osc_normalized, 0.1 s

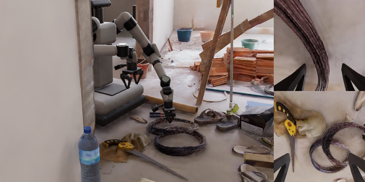R 356 -175 332, -1 1 -100, 0 100 1, 89. L 452 110 28, 7 5 -100, -64 77 -1, 56. Camera 1239 -1474 866, -52 79 -34, 84 55 0

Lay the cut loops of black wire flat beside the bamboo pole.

[0.000, 0.000, 0.000, 0.000, 0.000, 0.000, -0.98, 0.000, 0.000, 0.000, 0.000, 0.000, 0.000, 0.69]
